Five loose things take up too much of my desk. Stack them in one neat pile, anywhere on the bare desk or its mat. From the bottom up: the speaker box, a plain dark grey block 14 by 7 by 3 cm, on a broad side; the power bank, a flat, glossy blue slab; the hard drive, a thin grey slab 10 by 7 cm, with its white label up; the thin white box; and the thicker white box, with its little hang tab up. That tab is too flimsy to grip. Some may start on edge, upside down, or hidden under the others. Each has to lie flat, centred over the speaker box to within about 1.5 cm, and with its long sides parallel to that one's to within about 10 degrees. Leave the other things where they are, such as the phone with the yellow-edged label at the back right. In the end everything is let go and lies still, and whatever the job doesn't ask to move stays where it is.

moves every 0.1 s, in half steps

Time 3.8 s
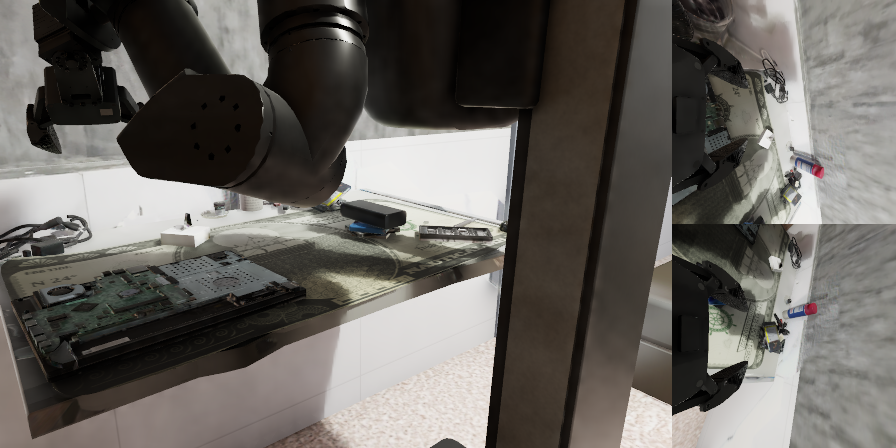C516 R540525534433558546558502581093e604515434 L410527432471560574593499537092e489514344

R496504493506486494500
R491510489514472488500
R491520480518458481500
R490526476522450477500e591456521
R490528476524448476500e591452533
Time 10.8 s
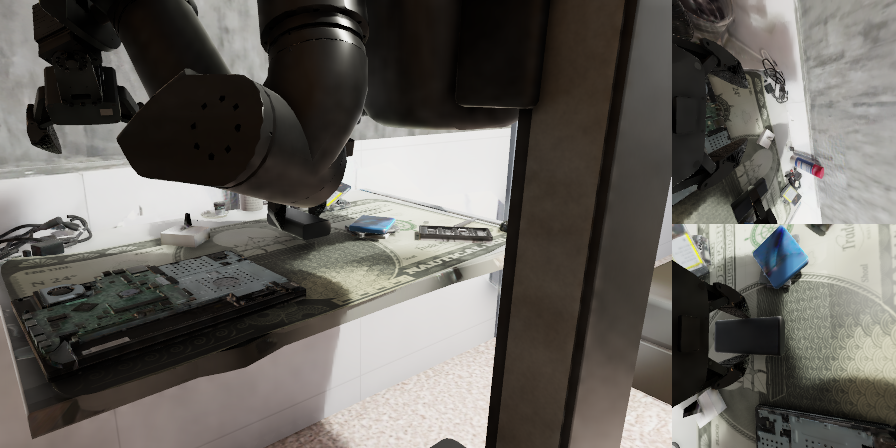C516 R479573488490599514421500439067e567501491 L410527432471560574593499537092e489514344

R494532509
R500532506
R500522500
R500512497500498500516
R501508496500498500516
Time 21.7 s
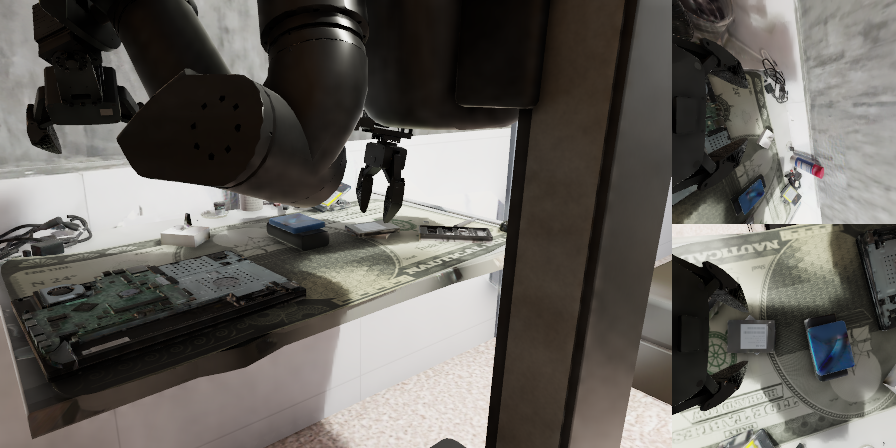C516 R519575500485599493457500590092e604501486 L410527432471560574593499537092e489514344

R493536496
R501522499
R501508499
R499502501499500501460
R500502500499500501460
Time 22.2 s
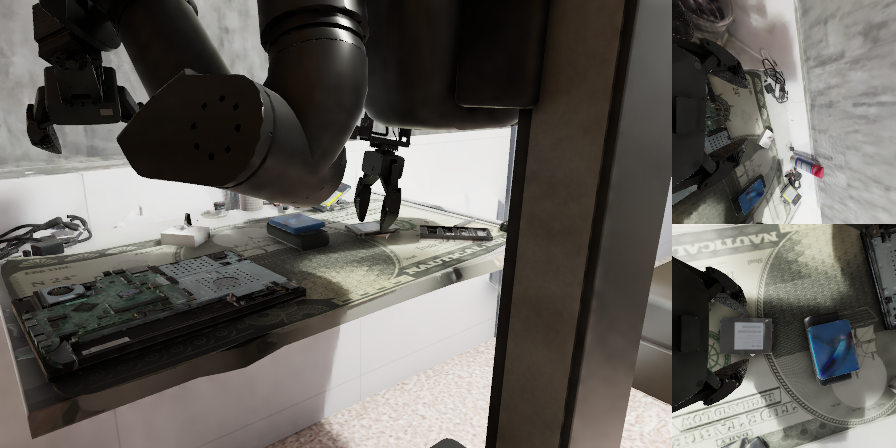C516 R519578500485598492457500590087e603502485 L410527432471560574593499537092e489514344

R503502500500500500460
R500500500500500500460
R500500500500500500460
R500500500500498500460
R500466500
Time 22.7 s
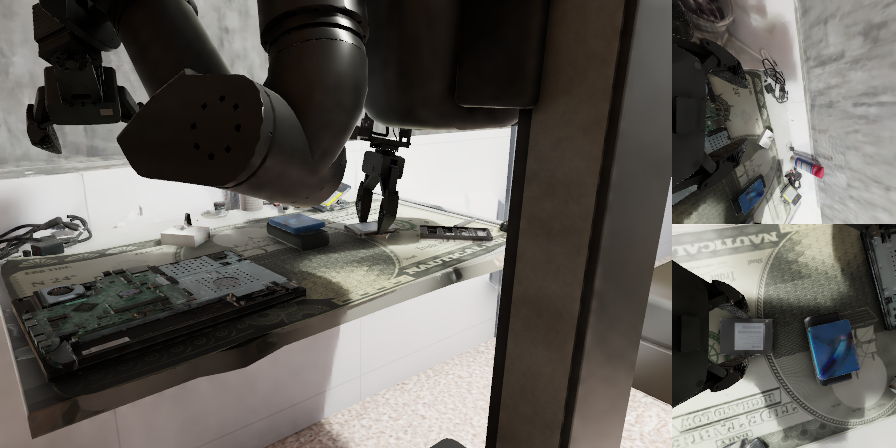C516 R519577499485599492457501590070e603501486 L410527432471560574593499537092e489514344

R500434500
R475414500503476503490
R460414492503454503490
R452442492503444503490
R448470491501438501490
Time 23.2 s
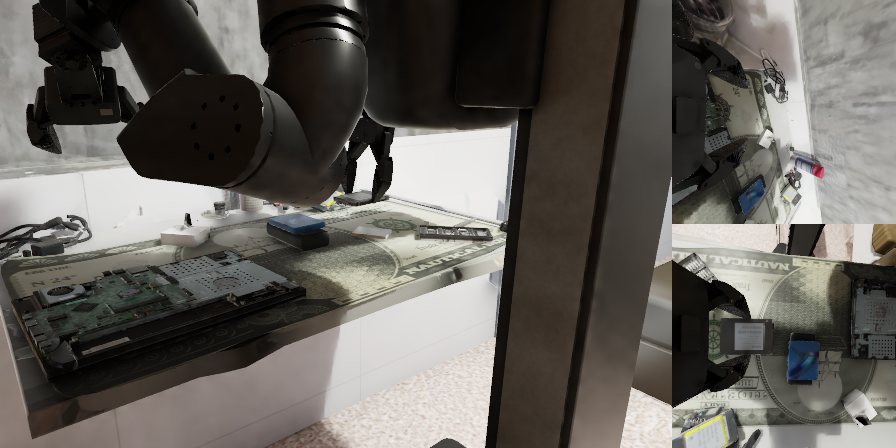C516 R512561497488598487429500570070e600494495 L410527432471560574593499537092e489514344

R453490488501438499490
R450496491501438501490
R450498488500438500490
R450498491501440499490e440472533
R449496489501440501490e433470532
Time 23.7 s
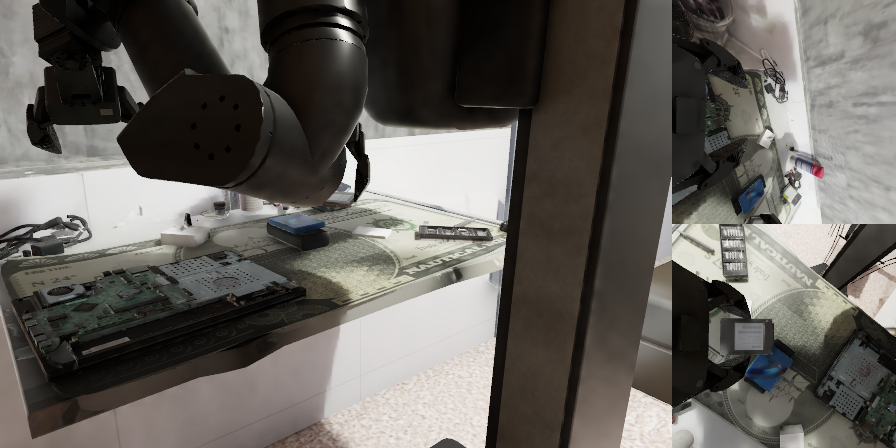C516 R500560492497598482402500519070e587490502 L410527432471560574593499537092e489514344

R449496492503438500490
R448498491501438499490
R448498491500438500490
R449498492500440500490
R449500492501440499490e401462504
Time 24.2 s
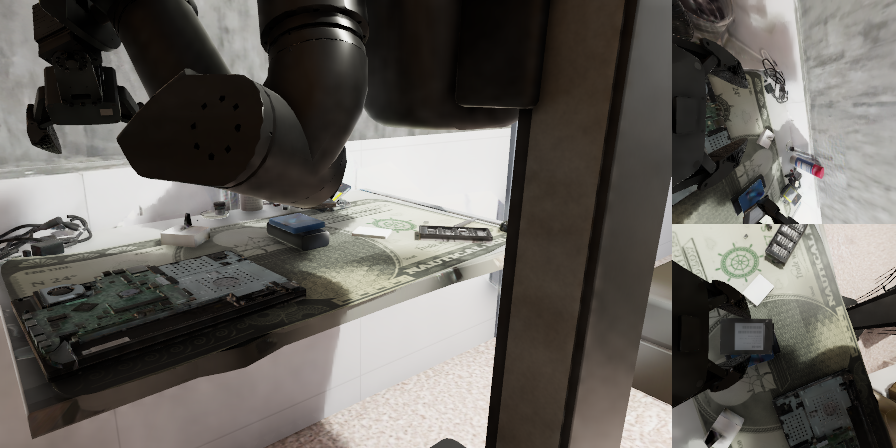C516 R487561488507598483408500460070e566485505 L410527432471560574593499537092e489514344

R455510492503448500490e408462497
R460518498503456500490
R480514500501476499490
R493502504
R500498506
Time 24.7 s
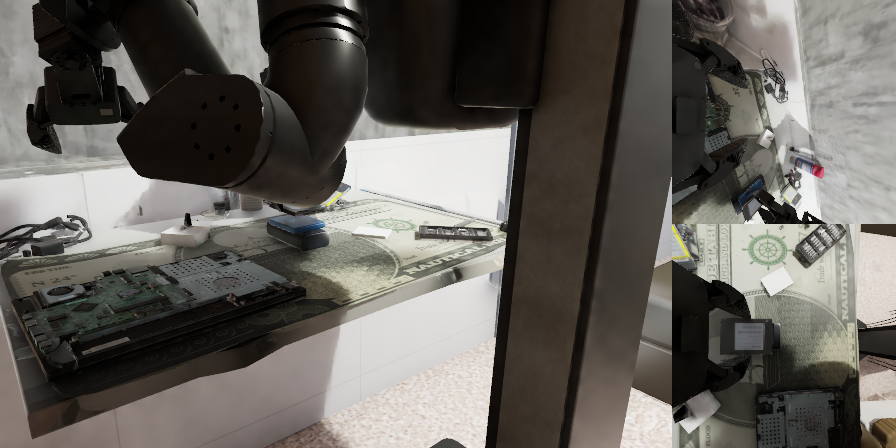C516 R481563486511598486421500439070e552480503 L410527432471560574593499537092e489514344

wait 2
R500514503
R499530504
R500528500
R501520496
R500510497500500500516
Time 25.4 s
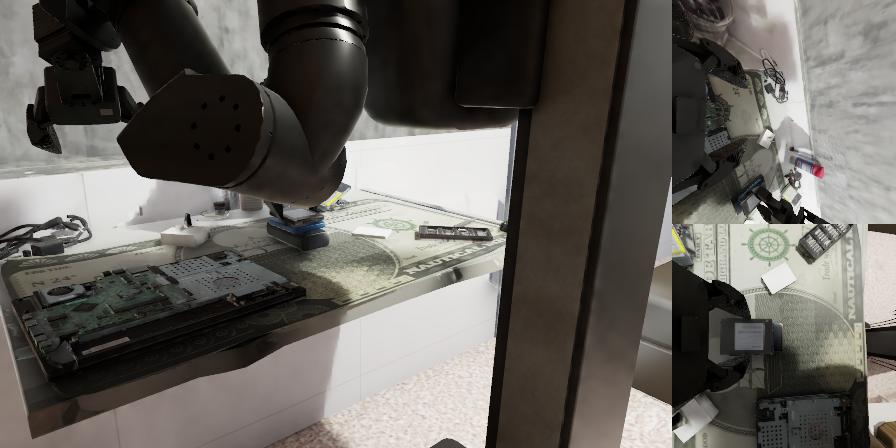C516 R481568488511599487421501439071e551481502 L410527432471560574593499537092e489514344

R501506496500500500516
R499504496500500500514
R500502494500500500506
R501502496
R501502496
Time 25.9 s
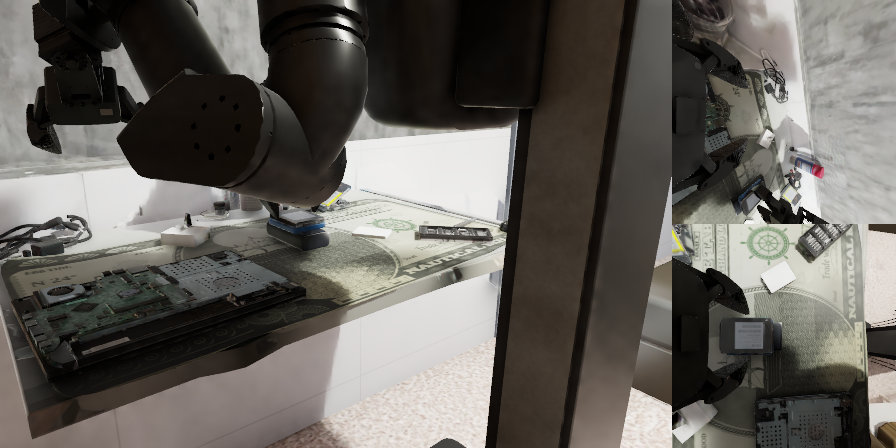C516 R480568487511599487421501439085e552481502 L410527432471560574593499537092e489514344

hold
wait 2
R517474505500492503500
R534448514501482504500
R570464531506462511500
R600492541510446515500
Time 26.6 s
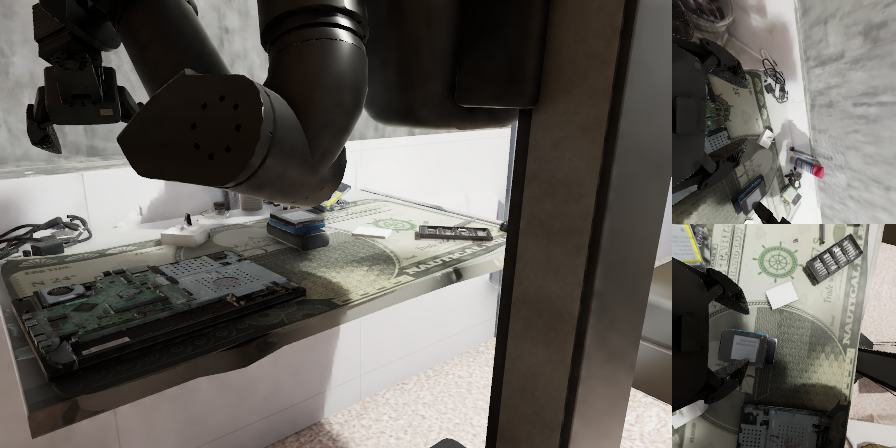C516 R488563490508599490432498427085e559479507 L410527432471560574593499537092e489514344

R621514548512444514495
R618520539509446514495
R595532531506464508495
R571540524503482506500
R534524508500492503500
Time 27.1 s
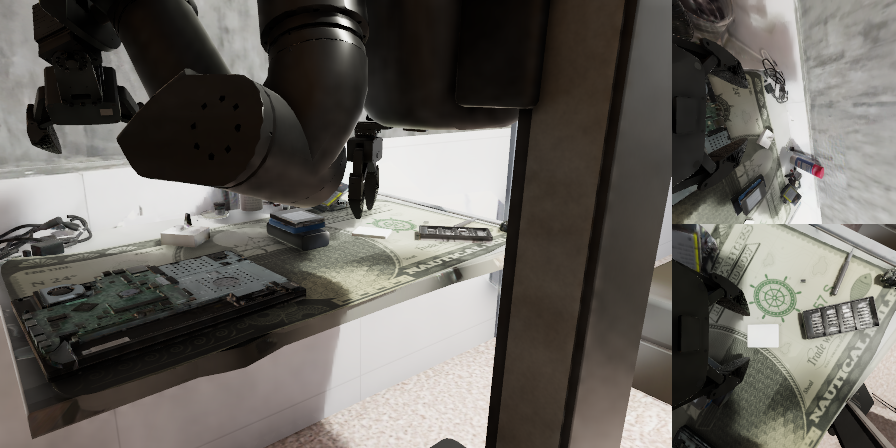C516 R516571500501600500466500406080e583477511 L410527432471560574593499537092e489514344

R511504503
R494496497
R496496499
R496496499
R496496499
R496498499
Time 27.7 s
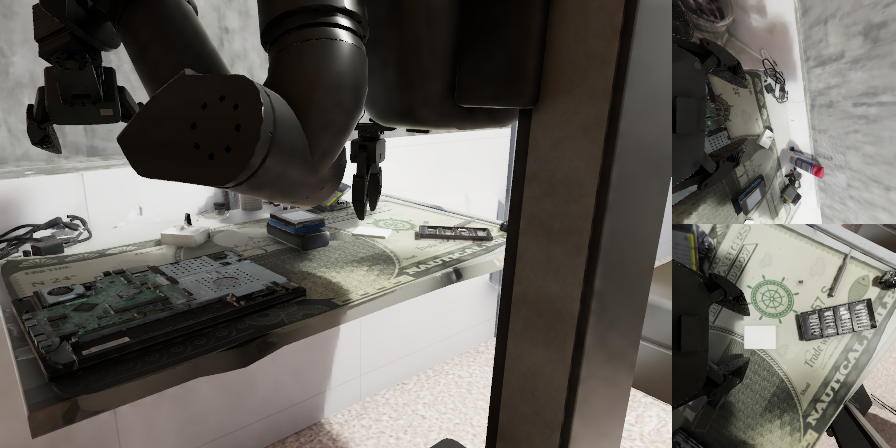C516 R517571500500600500466500406080e584477511 L410527432471560574593499537092e489514344

hold
hold
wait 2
R511522497
R522542491
R524546490
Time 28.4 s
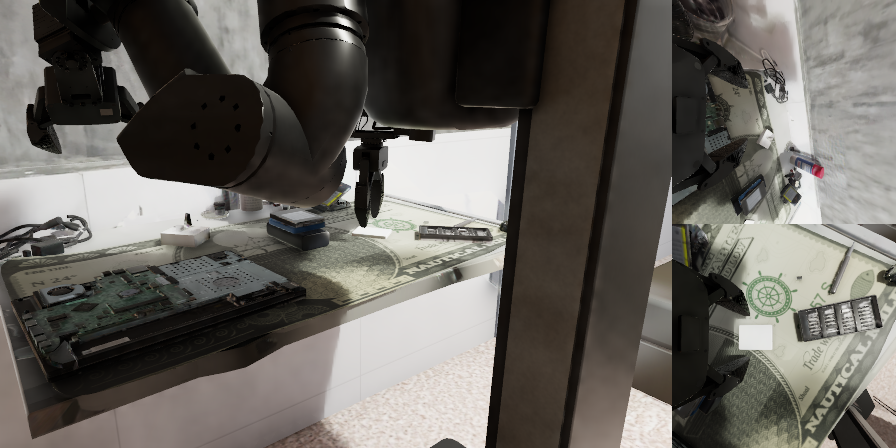C516 R519576500500600500466500406080e585479510 L410527432471560574593499537092e489514344

R511536494
R504520499
R503508497
R503504497501502499460
R504506499501502499460
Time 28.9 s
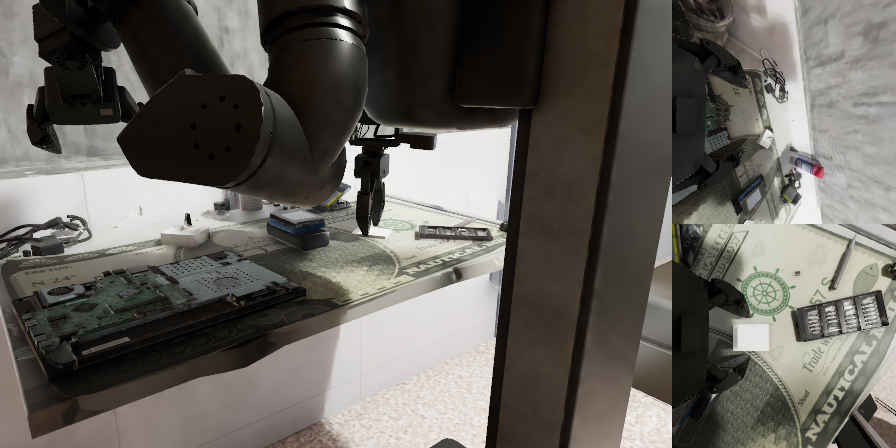C516 R519579500500600501465501406063e585480509 L410527432471560574593499537092e489514344

R504506496499500499460
R504504496499498499460
R503504497500500500460
R503504497500500500460
R503504497
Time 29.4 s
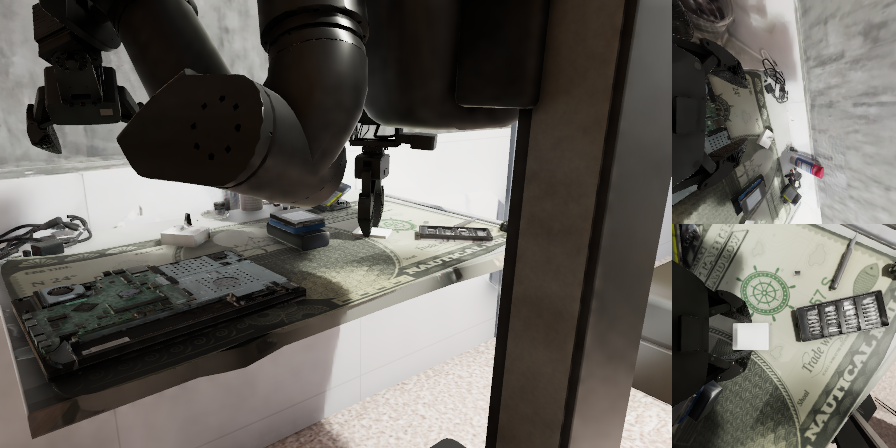C516 R519579500500600501466500406054e585480509 L410527432471560574593499537092e489514344

R503504497
R503504497
R503504497
R503504497
R503504497
R503504497
R503504497
R503504497
R503468497
R503432497
R479400502501508501490
R459386499501516501490
R418424484501530501490
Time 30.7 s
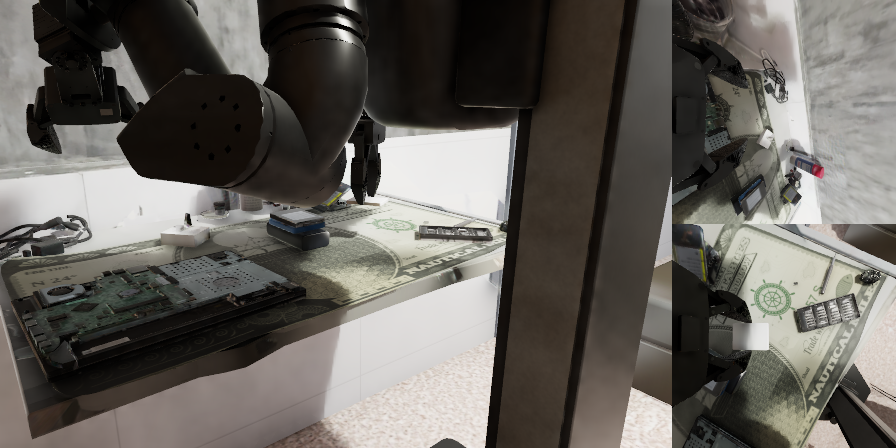C516 R516561497501600499460499409054e586474512 L410527432471560574593499537092e489514344

R386468473503544500490
R378494457500546500490
R376500461500548500490
R398512465499542499490
R416522472499532499490
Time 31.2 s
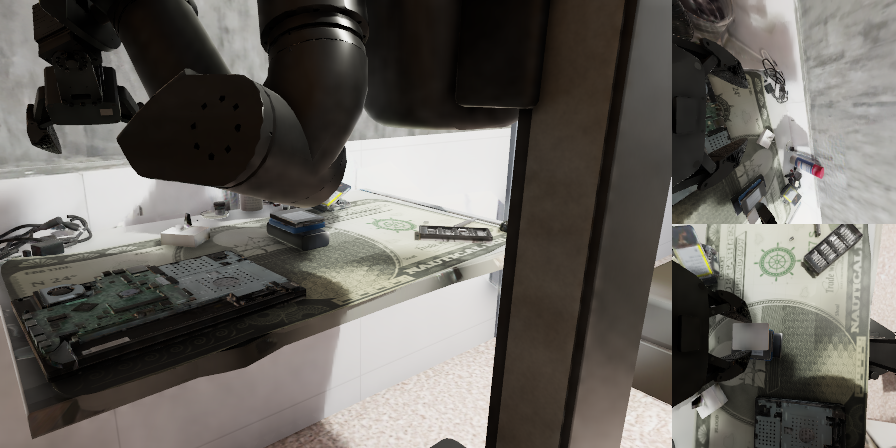C516 R483559488500600500424500435054e564480507 L410527432471560574593499537092e489514344

R459518488500518500490
R490506496
hold
hold
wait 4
R499512504
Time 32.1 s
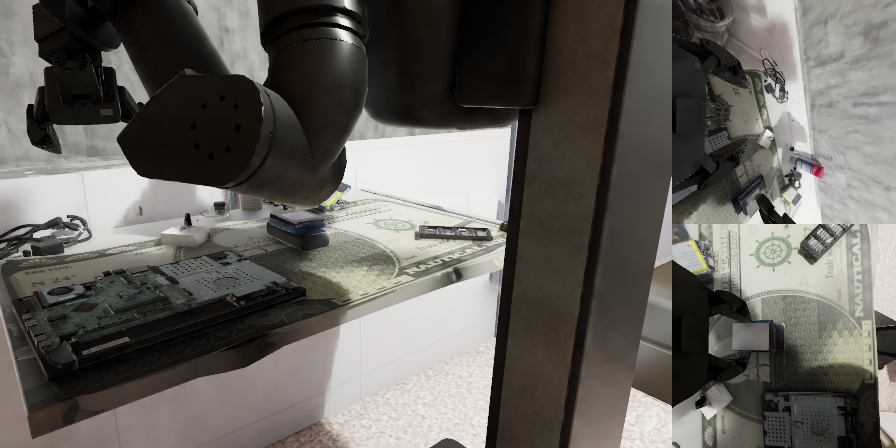C516 R480561488500600500420500439054e560482505 L410527432471560574593499537092e489514344

R497526506501498499490
R499528501
R501520496
R501512499499500499516
R500508497499500499516
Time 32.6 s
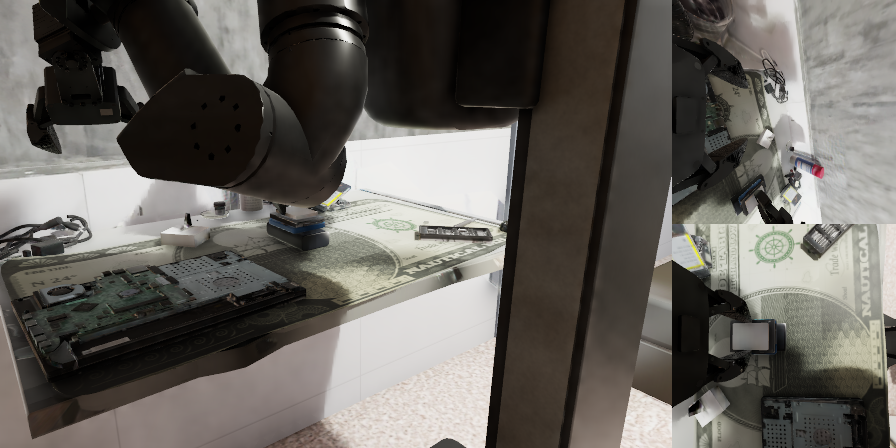C516 R480565489501600500421501439059e559483504 L410527432471560574593499537092e489514344

R500504497500500500514
R501502496500500500506e499492504
R501502496e499492504
hold
hold
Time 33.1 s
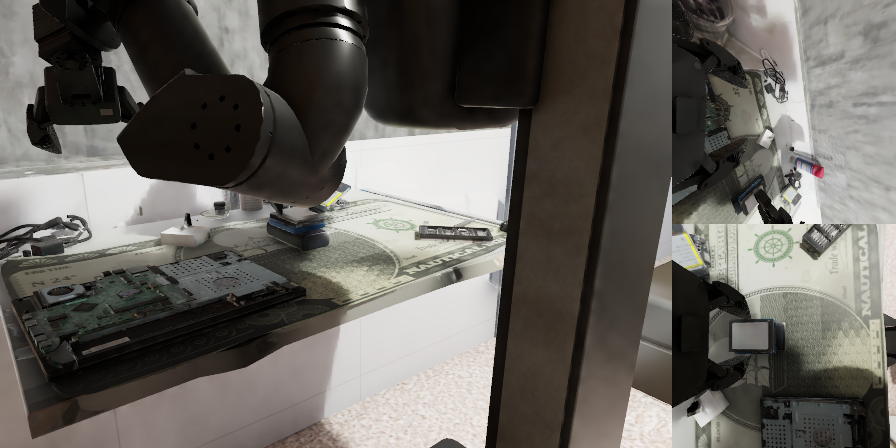C516 R480565488501600500421501439069e560482505 L410527432471560574593499537092e487514344

hold
R503474503 L503508514494514500500
R504446504 L507514527489528500500
R533436529 L509520542483544503500
R564440549 L511526552479556502500
R586458564 L511532555476558502500
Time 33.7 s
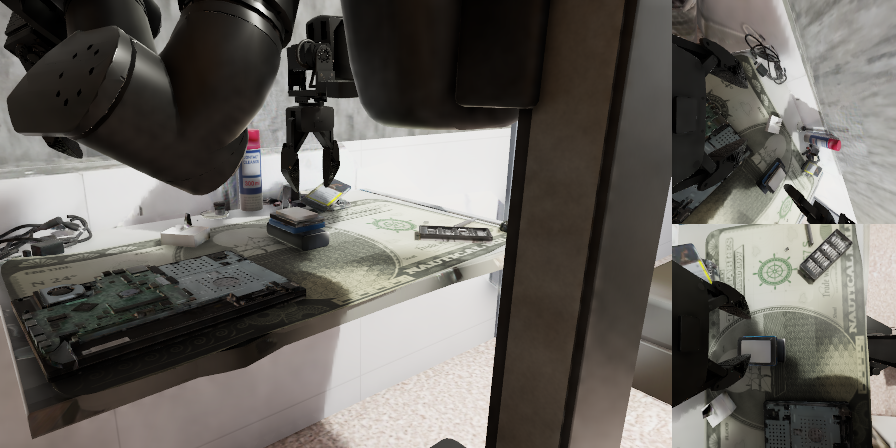C516 R490554495501600500421501439069e570477510 L414532442497570572600502503092e466508342

R587466562e588458530 L508534558475558503500
R591472564e589454523 L515546573469554503500
R594472566 L515556585466548506500
R594474564 L521564593466528506500
R590472565 L518572596465506508500
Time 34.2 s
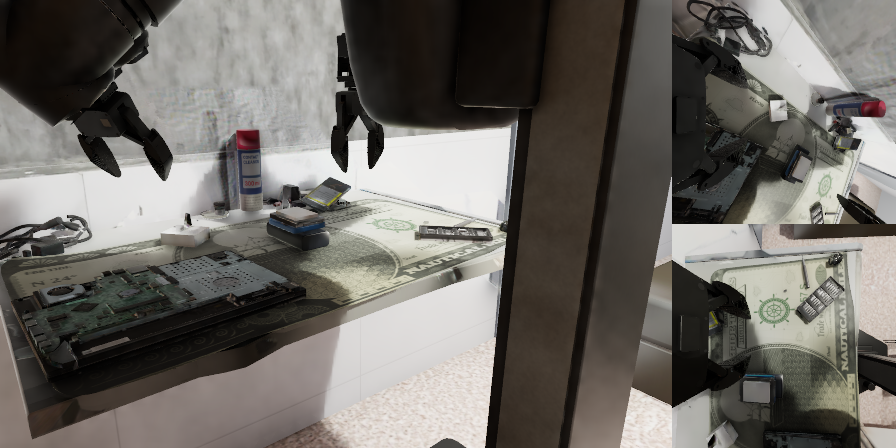C516 R514547511501600500421501439069e592467514 L417546462516587546595500468092e438497359

R574476555 L527576599470492508500
R560480544 L528578597475482509500
R531488522 L527578579485488504500
R507494510 L522574566493496502500
R496498499 L508546530
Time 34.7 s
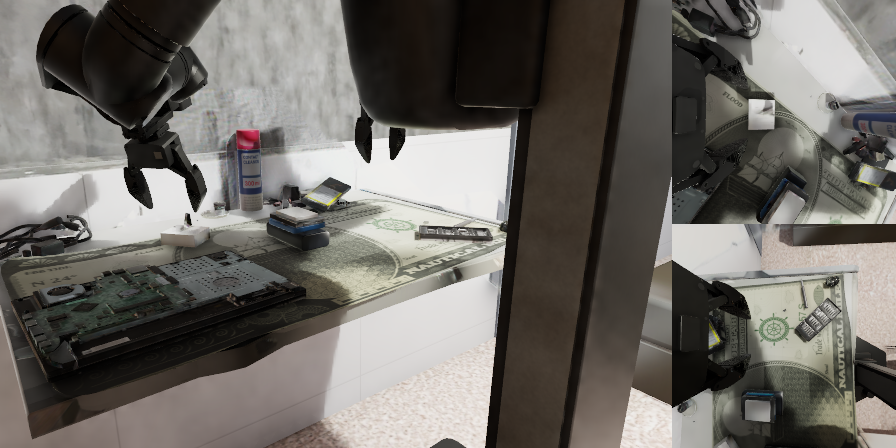C516 R525544518501600501421501439069e601463513 L422565481508594533597500477092e441500388

L506514508
L497498503
L497498503
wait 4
L506516523
L511532544
L513552532
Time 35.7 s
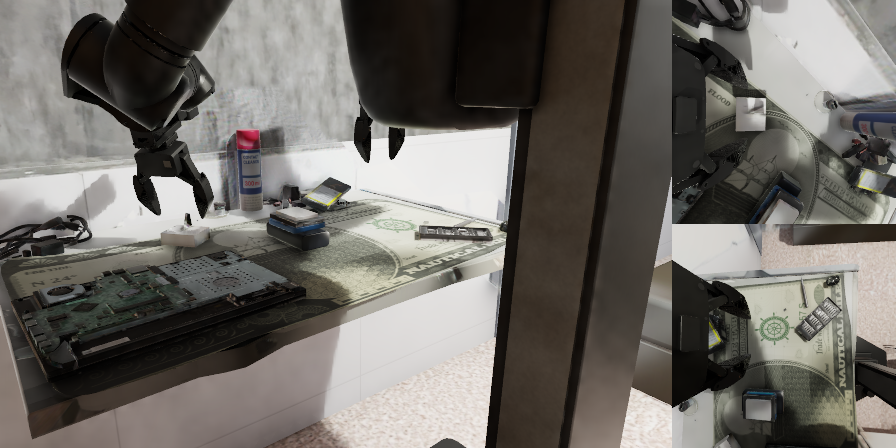C516 R524544518501600500421501439069e601463513 L423570487507594534597501477092e444501393

L507564513
L504556496
L507540493
L503518497
L506508497
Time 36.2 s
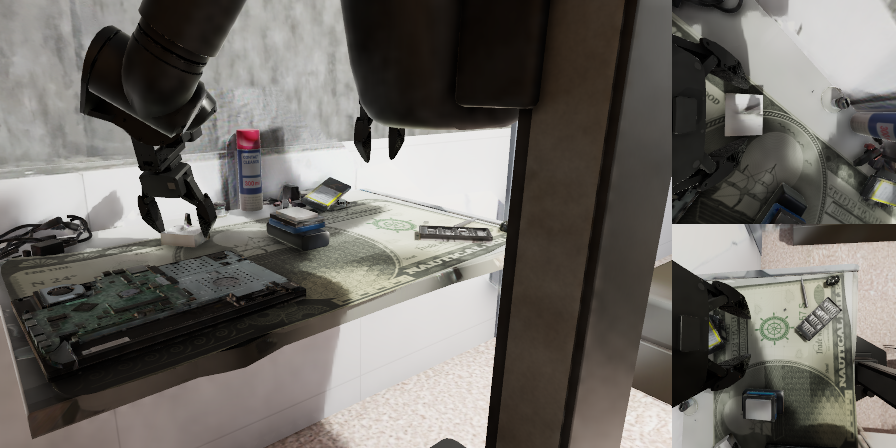C516 R524544518501600500421501439069e601463513 L423579488507594533597501477092e447503395

L504504499499500499460
L504504499499500499460
L504502499499500499460
L504502499500500500460
L501502499500500500460
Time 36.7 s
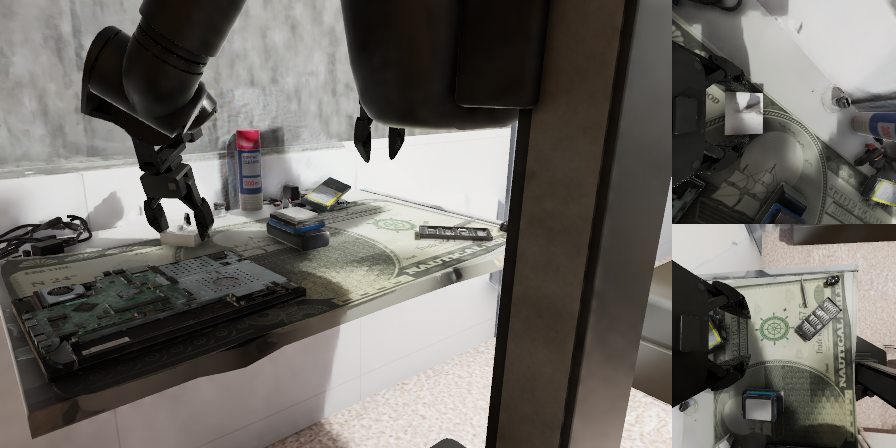C516 R524544518501600500421501439069e601463513 L423579488508594533597500477074e448503396

L501502499500500500460
hold
L500470500
L500440500
L497402506501502501490
L503382506503506503490
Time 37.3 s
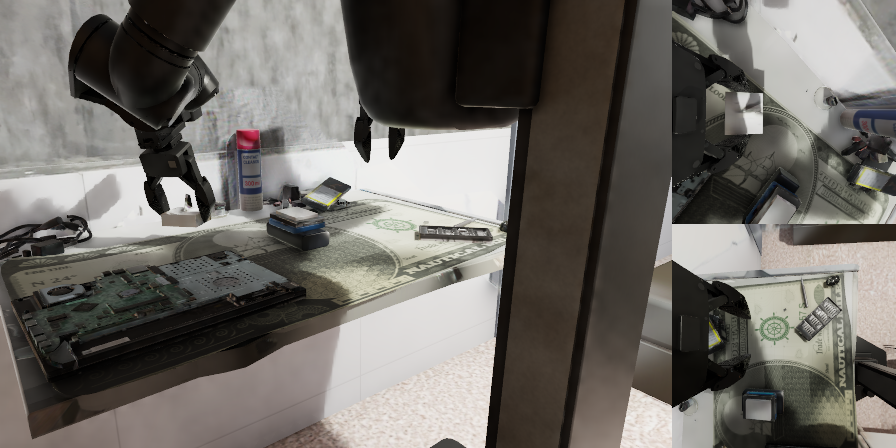C516 R524544518501600500421501439069e601463513 L425566487510594532597498477074e444500395

L543404508503520506490
L584438506501532504490
L613474501500538500490
L613490501501540501490
L616500498500542503490
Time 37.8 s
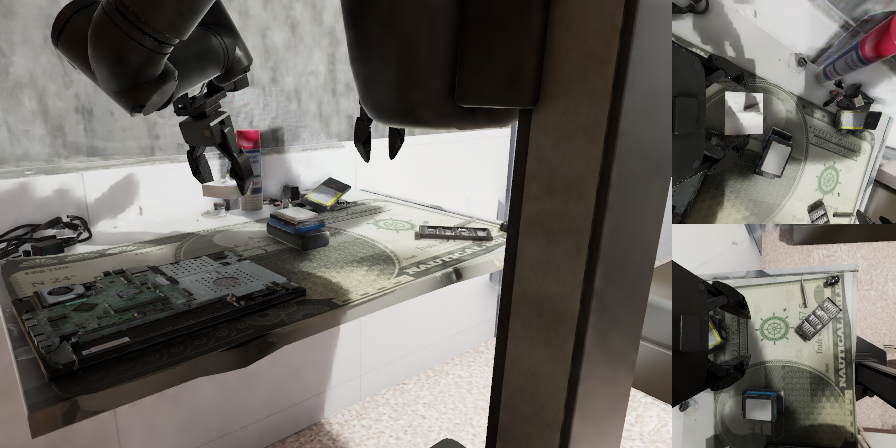C516 R524544518501600500421501439069e601463513 L447555488517594530588499453074e440497395

L617500500500542503490
L620498502501542501490e520510519
L623496502500542500490e526512525
L605512498499534499490
L582522502500526500490
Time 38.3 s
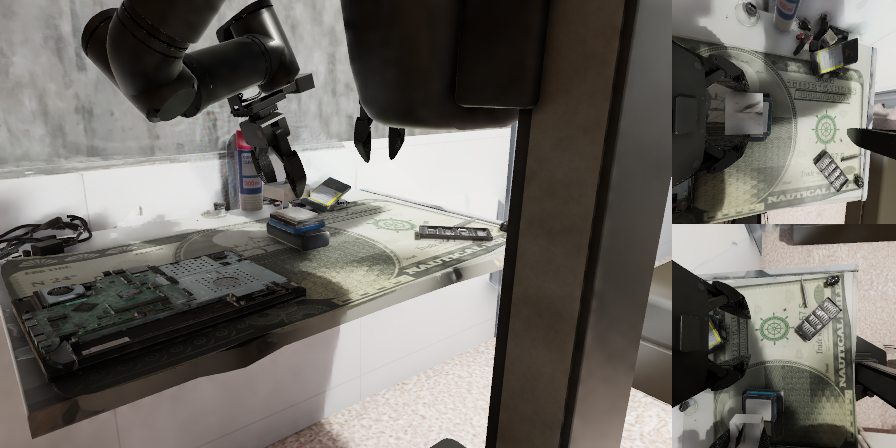C516 R524544518501600500421501439069e601463513 L476556488526594521566499425074e444499400

L538516501501514501490
L513508498
L496502501
L496502501
L496502501
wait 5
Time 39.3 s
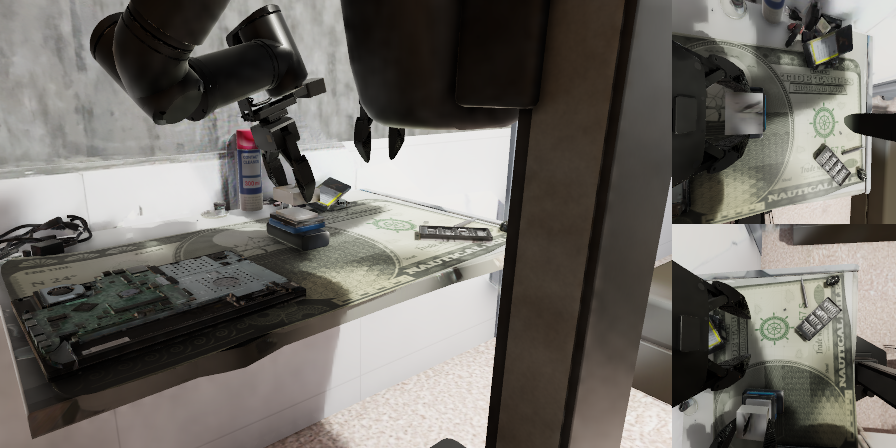C516 R524544518501600500421501439069e601463513 L481558488527594520561499421074e446500401

L499516499
L497530497
L500530494
L503520497
L503510500500498500516
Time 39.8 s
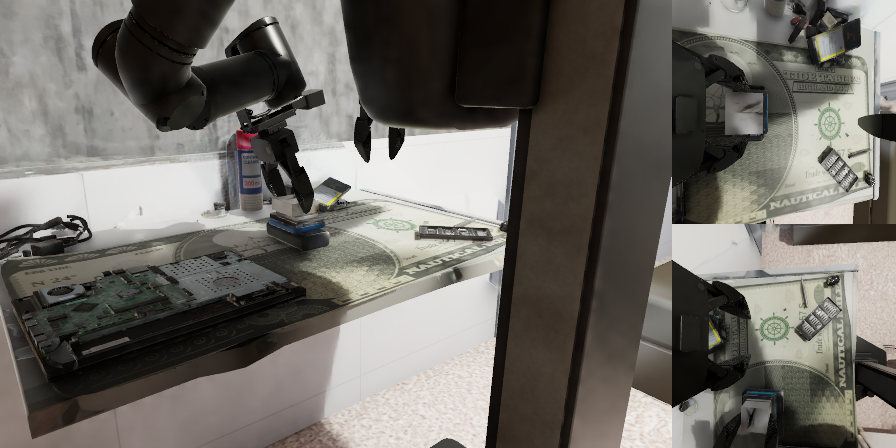C516 R524544518501600500421501439069e601463513 L480563488526594520561500421074e447501399

L503504500501498499516
L504500501501500499514
L504498501499500499507
L503498500
L504496501
